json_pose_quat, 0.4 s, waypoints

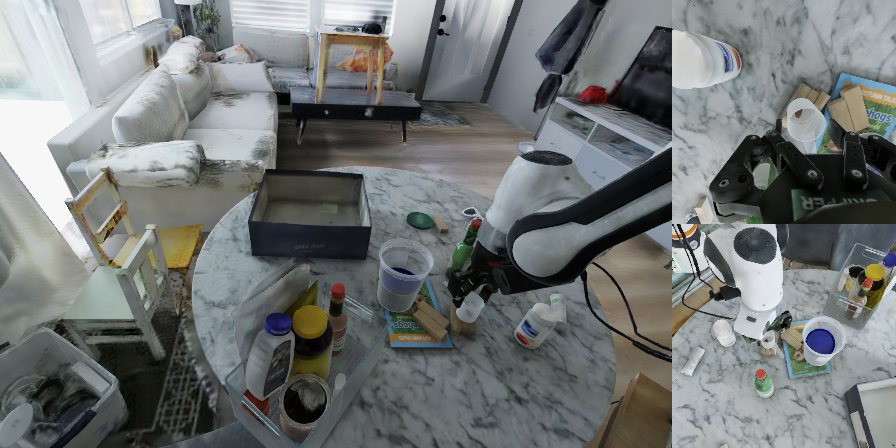R 465 -73 69, 1 -1 -100, 44 90 0, 64. Camera 339 478 607, 57 -55 -61, -65 -75 8
{"arm": {"position": [0.465, -0.073, 0.069], "rotation": [0.004, 0.223, 0.975, -0.002], "gripper": 0.064}}

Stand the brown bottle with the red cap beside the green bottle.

{"arm": {"position": [0.477, -0.045, 0.166], "rotation": [0.001, 0.143, 0.990, 0.000], "gripper": 0.044}}
